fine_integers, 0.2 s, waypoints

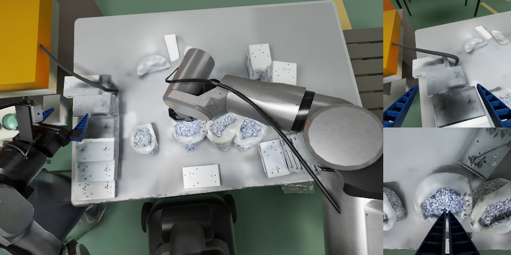R 408 -39 116, -3 0 -100, 5 -100 0, 4. L 439 324 206, 78 -19 -59, -25 -97 -2, 101. Camera 267 -23 754, 18 -3 -98, -9 -100 1
40849,-3911,11613,31386,735,-549,366,43860,32365,20552,26940,-3620,13720,10100

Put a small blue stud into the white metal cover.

40263,-3866,13011,31283,3346,440,0,43860,32365,20552,26940,-3620,13720,10100
